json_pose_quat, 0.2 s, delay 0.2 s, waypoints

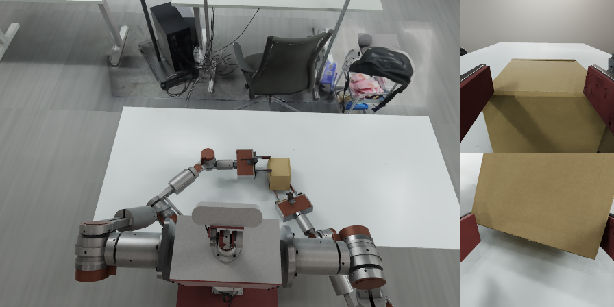R 374 -259 34, 87 35 -35, 38 -93 1, 84. L 486 -184 94, 5 -100 0, -100 -5 0, 66. Camera -129 -10 1359, 47 1 -88, 4 -100 1
{"right": {"position": [0.374, -0.259, 0.034], "rotation": [0.108, -0.806, -0.161, -0.559], "gripper": 0.084}, "left": {"position": [0.486, -0.184, 0.094], "rotation": [0.486, 0.514, -0.487, 0.513], "gripper": 0.066}}

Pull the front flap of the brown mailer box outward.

{"right": {"position": [0.363, -0.259, 0.043], "rotation": [0.112, -0.798, -0.158, -0.570]}}
